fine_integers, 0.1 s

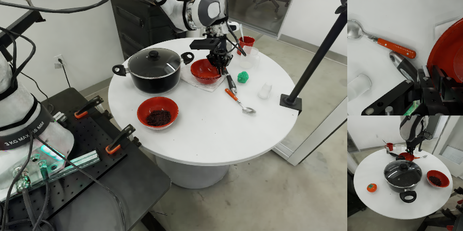R 694 -135 78, -2 -35 -94, 7 94 -35, 11. Camera 62 -456 574, 46 47 -76, 69 -73 -3
69366,-13472,7752,-1189,-30808,5507,1070

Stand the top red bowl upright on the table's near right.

69019,-13496,9166,-1165,-30958,4452,0
